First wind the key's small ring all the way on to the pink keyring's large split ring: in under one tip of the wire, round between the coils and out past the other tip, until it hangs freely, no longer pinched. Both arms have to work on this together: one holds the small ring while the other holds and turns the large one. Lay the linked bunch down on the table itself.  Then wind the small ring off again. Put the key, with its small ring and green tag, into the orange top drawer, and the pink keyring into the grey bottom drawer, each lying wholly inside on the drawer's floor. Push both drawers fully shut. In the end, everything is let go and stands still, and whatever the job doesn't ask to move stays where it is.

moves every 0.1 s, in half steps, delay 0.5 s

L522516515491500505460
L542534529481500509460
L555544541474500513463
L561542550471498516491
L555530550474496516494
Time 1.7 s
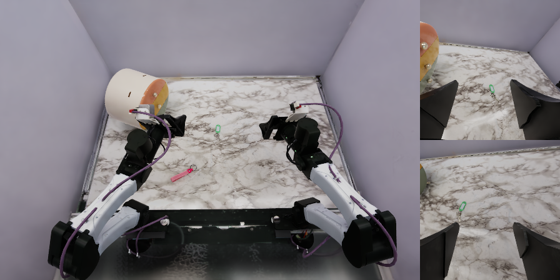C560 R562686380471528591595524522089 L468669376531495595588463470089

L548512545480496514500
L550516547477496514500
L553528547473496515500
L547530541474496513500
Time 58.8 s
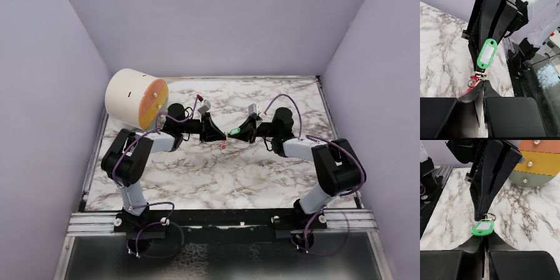C560 R520690369400502504504502600002 L517690367600500495495454411004

L504500493
L506500492506500500497
L504504493
L504508496
L503510497
L504510499
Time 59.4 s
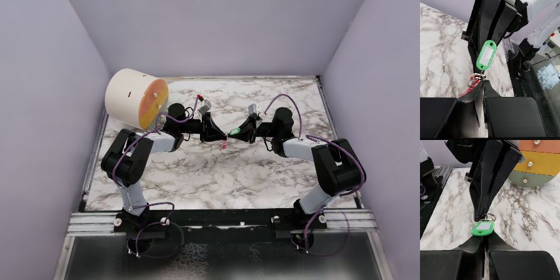C560 R520690369400502504504502600002 L517690367600500495495455411004

L503510500
L503510500
L501510501
L501510501
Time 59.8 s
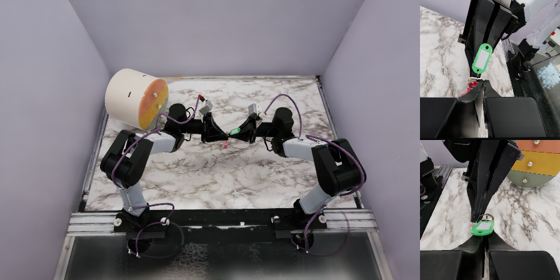C560 R520690369400502504504502600002 L518689366600499494495457410004

L500510503
L501510501
L501510501
L500510500
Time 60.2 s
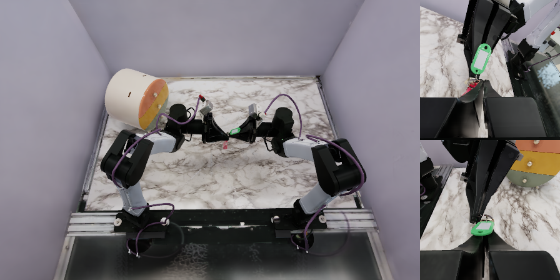C560 R520690369400502504505502600002 L519689366600499494495457410004

L500508500
L500508500
L500508500
L499508499
L499508499
L499508499
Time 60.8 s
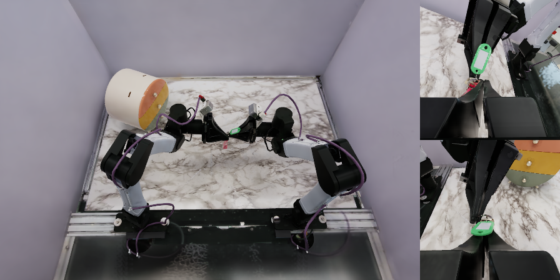C560 R520690369400502505505502600002 L519689366600499495495458409004

L499506499
L499506499
L499506499
L499506499
L499508499
L499508499
L500506500
L500504500
hold
L499504501
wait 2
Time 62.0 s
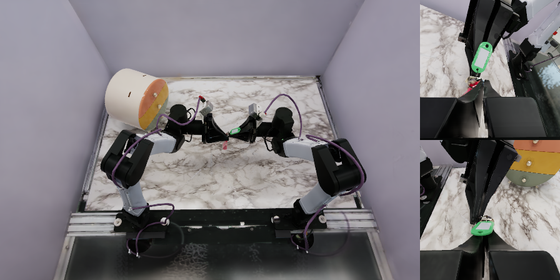C560 R520690369400502505505502600002 L519690366600500496496457410004

L499496501
L499494501
L499494501
L500494500
L500494500
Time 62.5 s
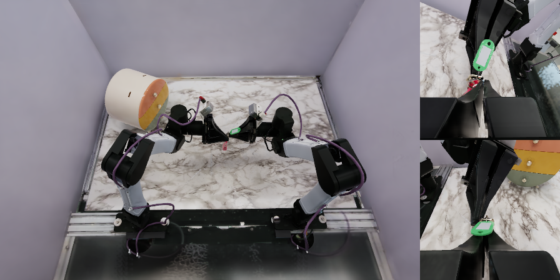C560 R520690369400502505505502600002 L519691366600501496496456410004

L500494500
L500494500
L500496500
L500496500
L500496500
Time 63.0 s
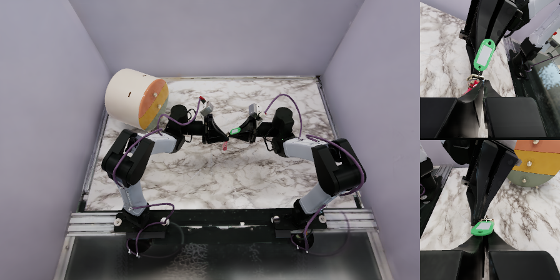C560 R520690369400502505505502600002 L519691366600501496496456410004

hold
hold
hold
hold
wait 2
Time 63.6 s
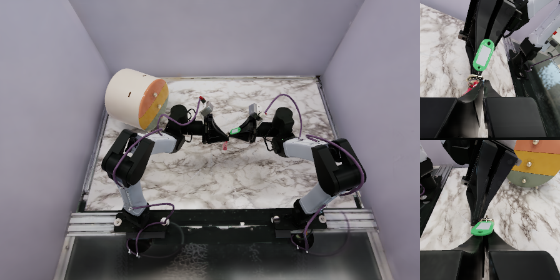C560 R520690369400502505505502600002 L519691366600500495496457410004

L500498500
L500496500
L500496500
L500494500
L500494500
L500494500
L500494500
L500494500
L500494500
L500494500
L500494500
L500494500
L500494500
L500494500
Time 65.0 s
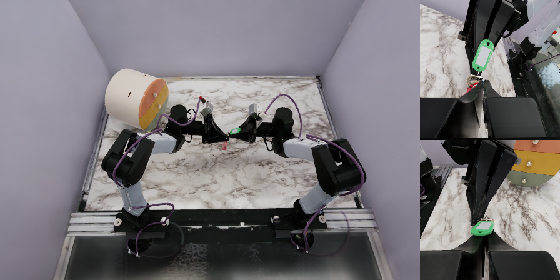C560 R520690369400502505505502600002 L519691366600500495495457410004

L500494500
L501494501
hold
hold
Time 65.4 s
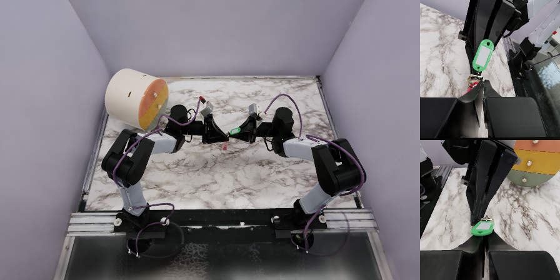C560 R520690369400502505505502600002 L519691366600500495496456410004

hold
L500498500
L500498497504500499497
L500498497507500499497
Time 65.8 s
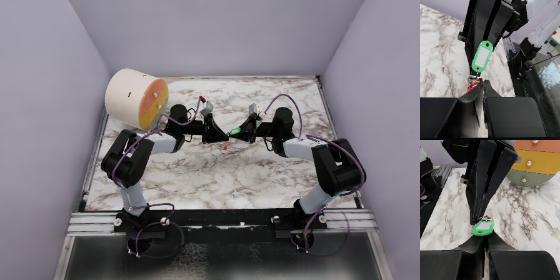C560 R520690369400502505505502600002 L519690366600500495496456410004

L502498496507500499497
L500498494510500499497
L500498494511500497497
L500500494510500499497
L500506494507500499497
L500510494
L500510494
L500510494
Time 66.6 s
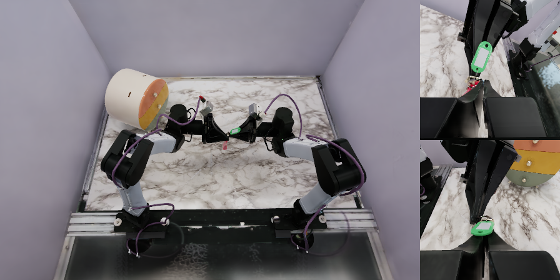C560 R521690369400502505505502600002 L519689366600500495495458409004

L500510494
L499512496
L499512496
L499512496
